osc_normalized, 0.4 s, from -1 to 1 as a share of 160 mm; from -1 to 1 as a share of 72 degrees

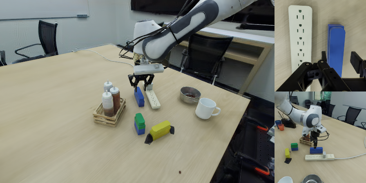R 711 106 88, -1 0 -100, 62 78 0, 47. Camera 356 613 505, 49 -66 -57, -79 -62 4

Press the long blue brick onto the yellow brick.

[-0.004, 0.003, -0.153, 0.000, 0.000, 0.000, -0.09]
